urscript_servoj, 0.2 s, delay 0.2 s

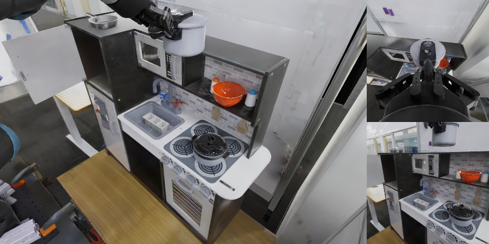R joints -236 -100 100 -120 -49 -48, 525 -246 477, 75 5 -65, 7 -100 0, 28. Camera 142 -620 628, 60 48 -64, 63 -78 0
servoj([-4.1114, -1.7456, 1.7425, -2.0995, -0.8617, -0.8378])
rq_move(172)

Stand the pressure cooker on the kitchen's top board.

servoj([-3.8336, -1.4399, 1.5245, -2.3728, -1.0229, -0.5433])
rq_move(255)
